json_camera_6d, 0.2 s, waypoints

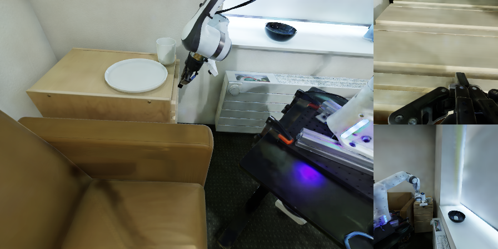R -30 -190 885, -46 61 65, -1 73 -69, 0. Camera 484, 6 -69 -72
{"arm": {"position": [-0.030, -0.190, 0.885], "rotation": [0.889, 0.323, 0.326, -0.012, 0.726, -0.687], "gripper": 0.000}}

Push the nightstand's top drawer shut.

{"arm": {"position": [-0.041, -0.189, 0.883], "rotation": [0.887, 0.330, 0.324, -0.016, 0.721, -0.692], "gripper": 0.000}}
